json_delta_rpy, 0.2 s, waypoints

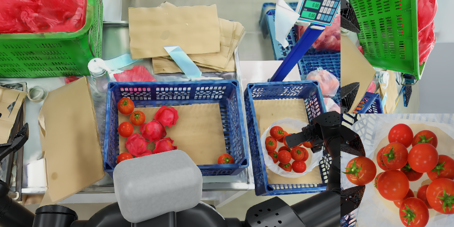R 390 -649 141, 9 -24 -97, 96 28 2, 57. L 377 455 509, 90 -34 -26, -35 -94 1, 92. Camera 12 -26 1397, 38 -1 -92, -2 -100 1

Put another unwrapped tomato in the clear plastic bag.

{"right": {"position": {"x": -0.7, "y": -4.0, "z": -14.5}, "rotation": {"roll": -0.2, "pitch": 0.1, "yaw": -0.4}, "grip": 0.58}}
